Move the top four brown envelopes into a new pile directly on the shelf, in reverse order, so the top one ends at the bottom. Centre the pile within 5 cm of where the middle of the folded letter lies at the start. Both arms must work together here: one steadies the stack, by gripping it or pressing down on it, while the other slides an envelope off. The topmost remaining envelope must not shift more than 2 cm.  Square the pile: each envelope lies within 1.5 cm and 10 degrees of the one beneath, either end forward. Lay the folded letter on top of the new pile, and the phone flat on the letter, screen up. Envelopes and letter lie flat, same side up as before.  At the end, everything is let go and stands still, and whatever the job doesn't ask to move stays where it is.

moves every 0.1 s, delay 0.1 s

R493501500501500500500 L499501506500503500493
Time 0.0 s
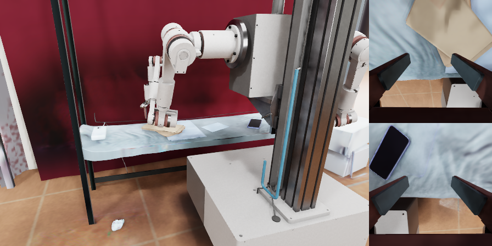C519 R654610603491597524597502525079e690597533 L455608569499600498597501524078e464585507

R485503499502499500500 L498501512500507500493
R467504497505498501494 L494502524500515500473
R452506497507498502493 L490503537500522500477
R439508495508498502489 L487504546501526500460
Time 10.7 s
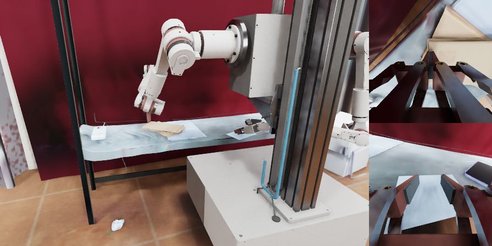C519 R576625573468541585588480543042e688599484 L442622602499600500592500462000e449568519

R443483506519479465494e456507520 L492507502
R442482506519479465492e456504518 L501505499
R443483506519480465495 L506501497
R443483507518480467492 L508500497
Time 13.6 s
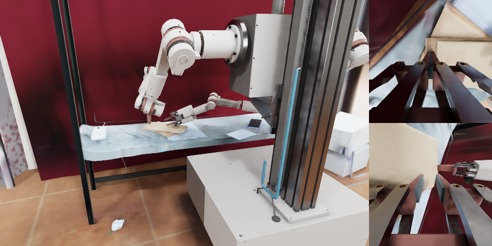C519 R471618586424545546462411524024e621583538 L444625601500600501593501462000e449570518

R500503500
R500503500
R500502499
R500500500
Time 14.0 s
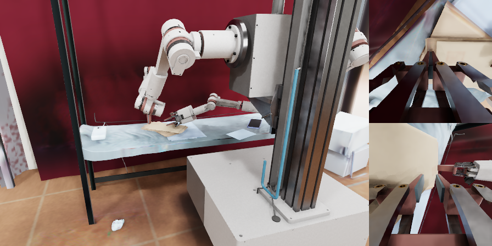C519 R471618587423544546462410523024e621583538 L444625601500600501593501462000e449570518

R500500500
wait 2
R500502500
R500504500
R505503495
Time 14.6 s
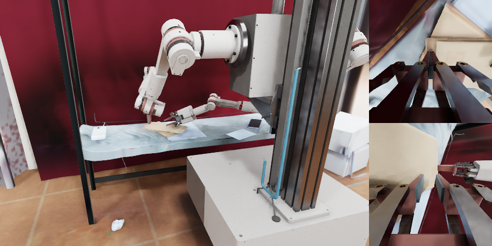C519 R471618587423544546462410523024e621583538 L444625601500600501593501462000e449570518

R510501489
R514501483
R517501481
R519503479e518516479
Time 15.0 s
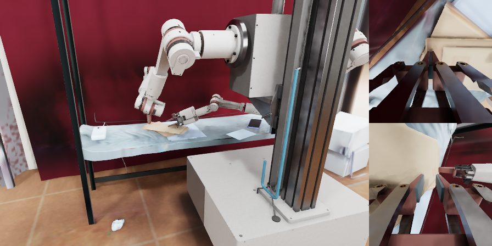C519 R475618581423544546462410523024e625586534 L444625601500600501593501462000e449570518

R519502479e518515478
R515502483
R512501487
R507501493
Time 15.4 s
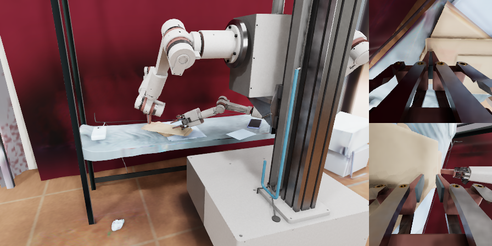C519 R482618573423544546462410523024e631592528 L444625601500600501593501462000e449570518

R502502498
R501501500
hold
R505502498
R510503496
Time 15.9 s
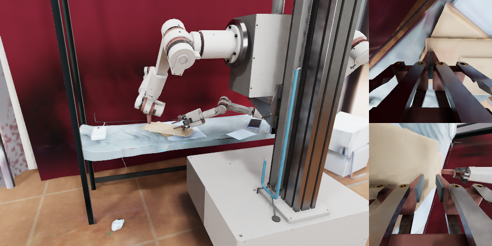C519 R483618572423544546463410523024e633593527 L444625601500600501593501462000e449570518

R508497497
R505490498
R514490486502505502500
R524492473504509504500e515513442
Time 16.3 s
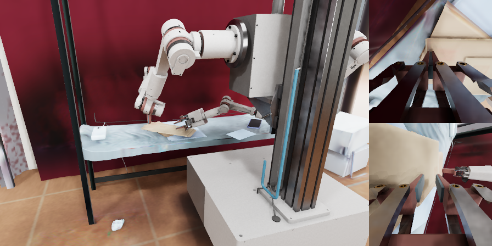C519 R487617570424544548463410523023e636594522 L444625601500600501593501462000e449570518

R531499460503511505500
R534501457503513505500
R534502455503513505500
R534502455504512505500
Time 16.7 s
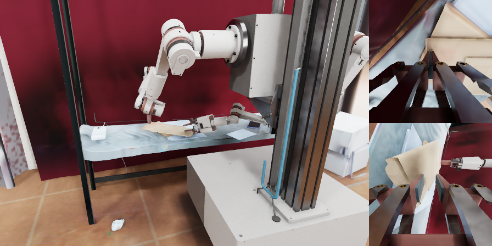C519 R501617557432535564474406523023e644598496 L444625601500600501593501462000e449570518

R526508465509507510500
R517516475514502514500e520503490
R504520488516499512500e505505513
R492519499514497511500
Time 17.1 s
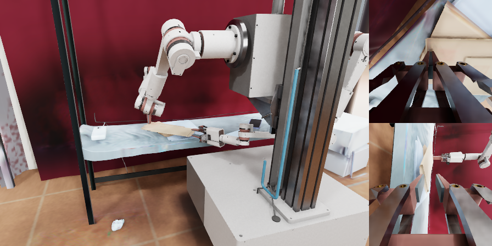C519 R510620544434512574493401510023e650597482 L444625601500600501593501462000e449570518

R480511506509497505500
R472502512e469491500
R475498510e473489493
R482500508
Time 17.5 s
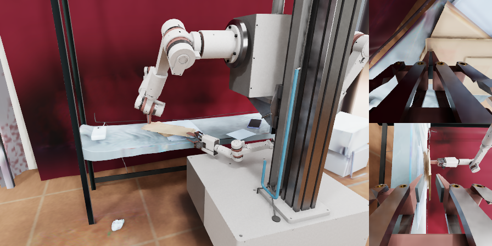C519 R502623547432499573500400499023e641596487 L444625601500600501593501462000e449570518

R491499504499500500488
R497499501500500500488
R500501501500500500480e496495486
R500501500500500500488e496494482
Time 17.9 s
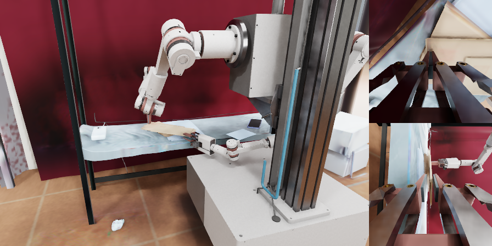C519 R499624548432499573500400499009e637594486 L444625601500600501593501462000e449570518

R501503500499501500495
R500501500500500500495
R500499500500500500495
hold
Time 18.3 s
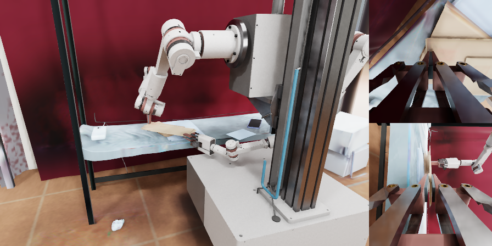C519 R499624549432499573500400499005e636593483 L444625601500600501593501462000e449570518

R508499502
R516499504
R529501507
R538500509
R545498516500508500495e527501479
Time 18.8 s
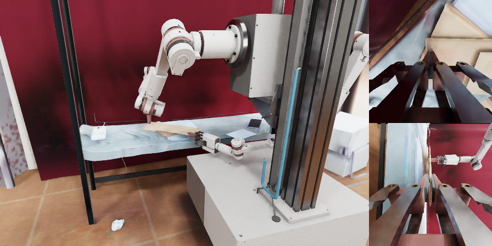C519 R507623550432499573501400500005e643595480 L444625601500600501593501462000e449570518

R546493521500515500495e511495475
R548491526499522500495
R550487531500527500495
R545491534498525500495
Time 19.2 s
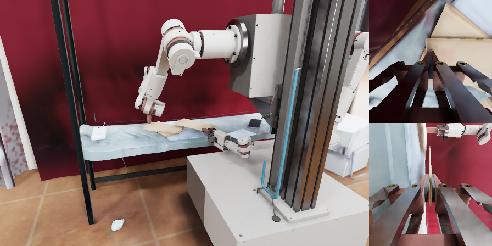C519 R529620561454499589501400499005e648594473 L444625601500600501593501462000e449570518

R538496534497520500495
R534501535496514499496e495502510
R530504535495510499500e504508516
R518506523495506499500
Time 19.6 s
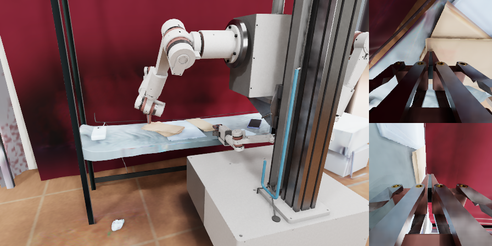C519 R545620575479505598500400505000e642592472 L444625601500600501593501462000e449570518

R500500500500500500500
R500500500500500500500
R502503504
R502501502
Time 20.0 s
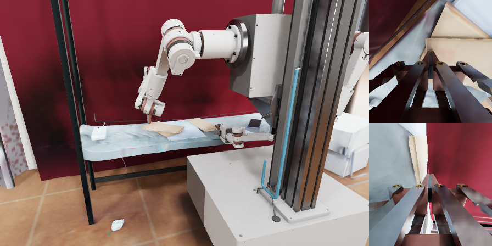C519 R548621579482507598500400508000e642592474 L444625601500600501593501462000e449570518

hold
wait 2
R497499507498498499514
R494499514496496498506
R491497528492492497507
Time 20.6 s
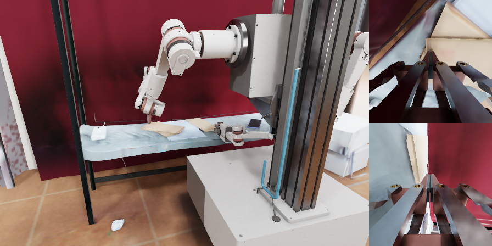C519 R546620582480510598498400510004e643593474 L444625601500600501593501462000e449570518

R486496540488488496500e507505510
R488496544487488496509e500505516
R486496547487486495509
R486495547487487496512
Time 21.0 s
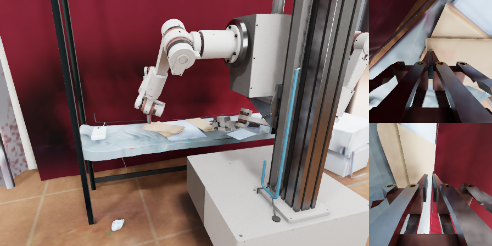C519 R540621596464530588486405526011e644594479 L444625601500600501593501462000e449570518

R484491549488487496508e510520583
R484496543491490498507e514517586
R488500536496494499500
R491506522498497499500
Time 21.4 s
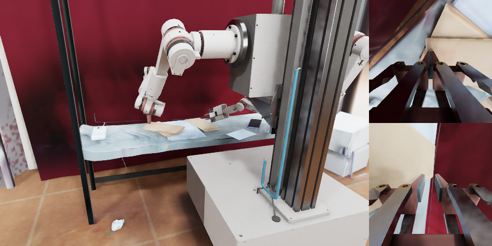C519 R533619614452544576477410538021e644599503 L444625601500600501593501462000e449570518

R495505515e503500525
R498505507e504501515
R500501503
hold
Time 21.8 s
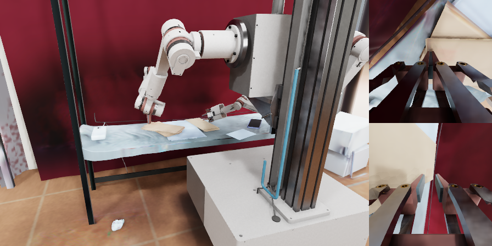C519 R531621619451545575476411538021e645599513 L444625601500600501593501462000e449570518

hold
R500501500
R500502500
R500502500
R500502500e506501510
R500503500e507501512
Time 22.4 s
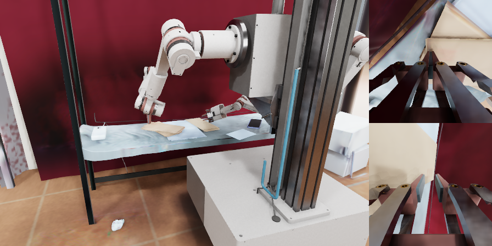C519 R531622619451545575476411538021e645599513 L444625601500600501593501462000e449570518

R500502501
R500502501
R500502500
R500502500e505501509
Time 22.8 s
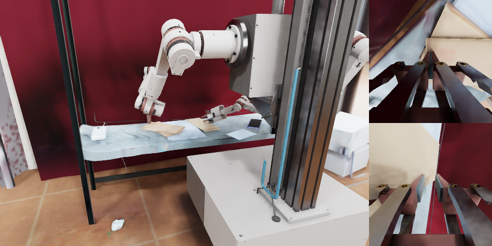C519 R531624619451546575475411538021e647599515 L444625601500600501593501462000e449570518

R500502500e506501510
R500502501
R500502500
R500503500
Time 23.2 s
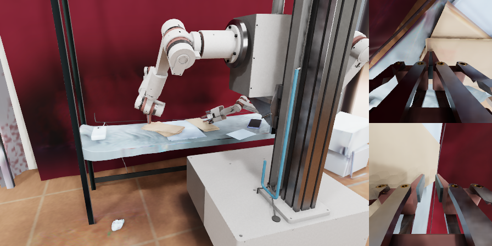C519 R531624619451545575476411538021e648599518 L444625601500600501593501462000e449570518

R500503500
R501503501e505500509
R500503500e506500511
R500500500
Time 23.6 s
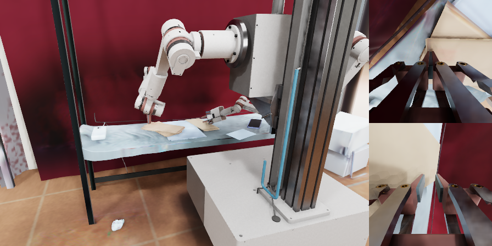C519 R531625619451545575476411538021e649599519 L444625601500600501593501462000e449570518

R500500500
hold
hold
R500503500
R500504500
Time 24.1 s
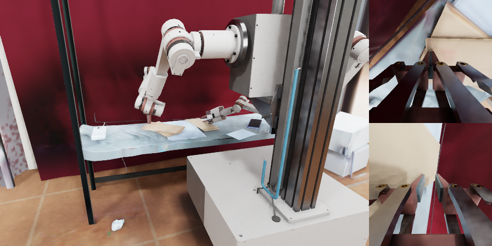C519 R531625619451545575476411537021e649599521 L444625601500600501593501462000e449570518

R506503499
R513502497500499500500
R519502496500497500500e526504506
R522503496500497500500e531504508
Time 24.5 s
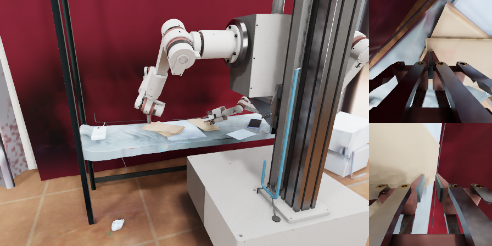C519 R533625618449544574477410537021e653600521 L444625601500600501593501462000e449570518

R524502497500498499500
R523502497500498499500
R524502497500497499500
R524503497500497499500
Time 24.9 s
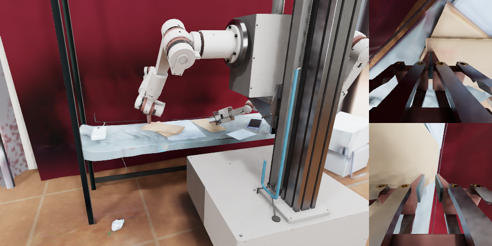C519 R543625617447544572475410537021e665602522 L444625601500600501593501462000e449570518

R521502497
R517503497501498500500
R509502499
R504502500
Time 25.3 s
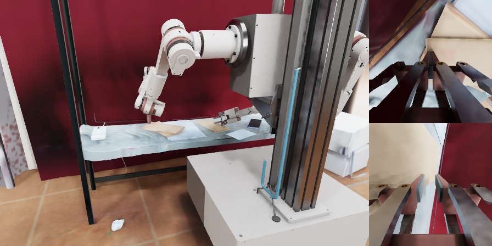C519 R550625615444543571474410535021e675602523 L444625601500600501593501462000e449570518

R501502500
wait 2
R503501496 L500497501
R505501492 L500494502
R504496494 L496493504
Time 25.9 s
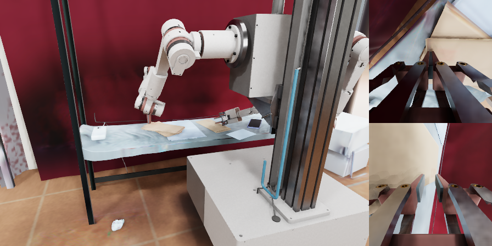C519 R551625614444543571473410534021e676602522 L444624601500600501593501463000e449569518

R501489497 L492494505
R484485494500499500500 L487497505
R467483491500497500500 L483500504
R451482486500495501500 L489504502
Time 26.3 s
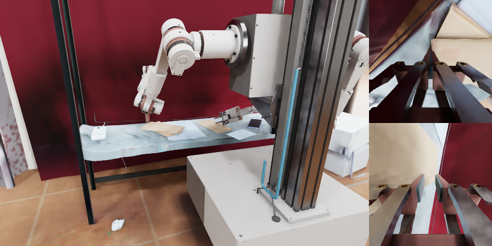C519 R549623611444545570472411535021e674602522 L440623603499600500592501462000e448567519

R443484485501495501500 L496507500
R440487482501494501500 L502504498
R441489481500493501500 L507501497
R441492480500492500500e464489519 L509501496
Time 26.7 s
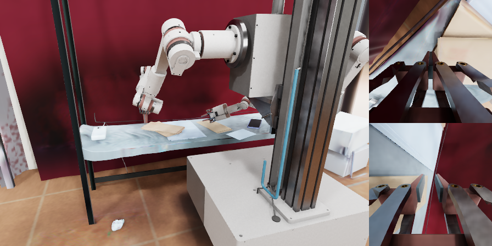C519 R526618605439545565470410533021e658600526 L438624603499600500593501462000e447567519

R440494479500491500500e465487522 L510500496
R441495479500490500500 L510500496
R442496478500491500500 L510500496
R442498479500491500500 L509501496
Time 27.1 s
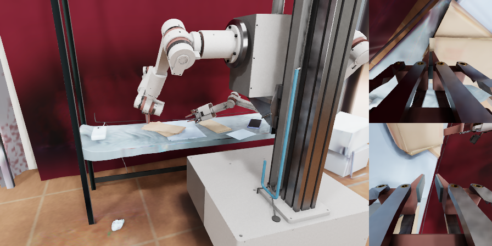C519 R500616596431545556465411529021e642594533 L442624601500600501593501463000e449569518

R442498478500490499500e461477517 L509501497
R450500484500493499500e464478514 L505499498
R457502489500495500500 L500498500
R472507495 L496497502
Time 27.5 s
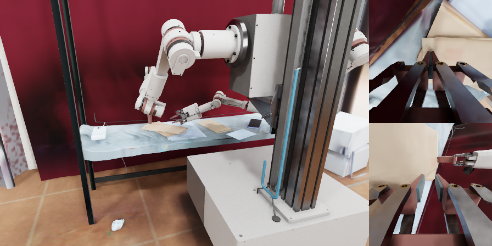C519 R478616588425546547461411524021e627586538 L445624600500600500593501462000e450570517

R484508499 L494497503
R492508501 L496501502
R498508500 L499505500
R500507499 L500506500
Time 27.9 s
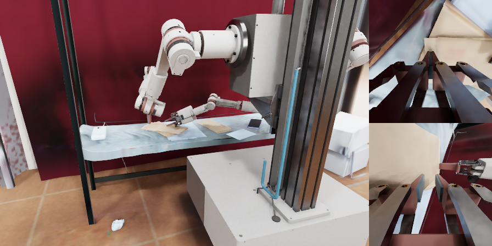C519 R471620588424546546461411524021e621582538 L444624601499600500593501462000e449570518

R500507500 L500507500
R500505500 L500504500
hold
hold
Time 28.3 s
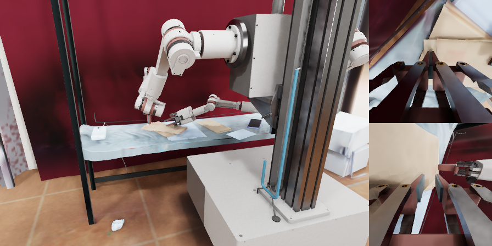C519 R470620588423544546462410523021e620582538 L444625601500600501593501462000e449570517

hold
R505501496
R509501492
R513501488
R517501485
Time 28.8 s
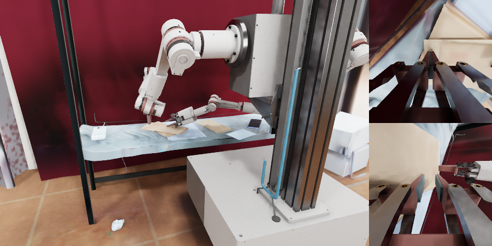C519 R473620585423545546462410523021e623584536 L444625601500600501593501462000e449570517

R518501484
R518501483
R517501483
R518502483e517513481
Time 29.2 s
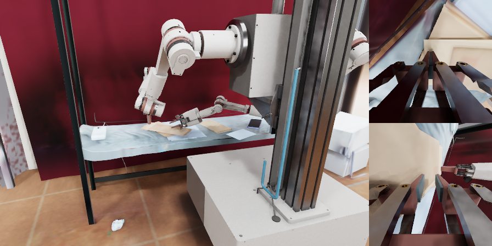C519 R480620578423544546462410523021e630590532 L444625601500600501593501462000e449570517

R514501487e514510483
R511502490
R507502495
R502502499
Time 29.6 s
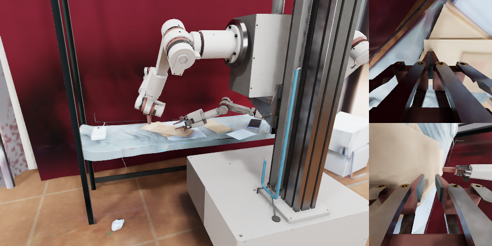C519 R485620574423544546462410523021e635594527 L444625601500600501593501462000e449570517

hold
hold
R503501495
R504501491
R504495493
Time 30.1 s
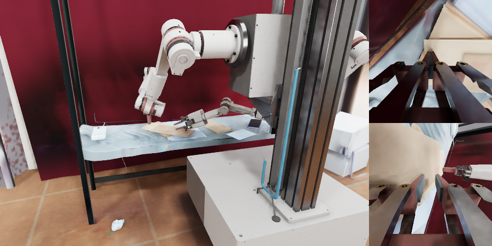C519 R486620572423544546462410523021e636594525 L444625601500600501593501462000e449570517

R504490496
R511490486502504502500
R520492475504508504500
R527497463503511505500
